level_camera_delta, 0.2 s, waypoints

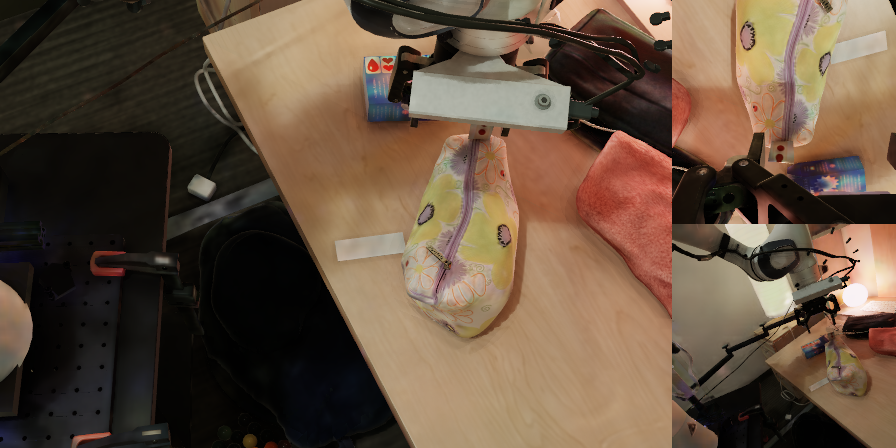R 127 784 521, 0 100 0, -99 0 12, 88. Camera 988, 0 89 46, 100 0 0

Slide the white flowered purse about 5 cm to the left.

R517519513499499500500
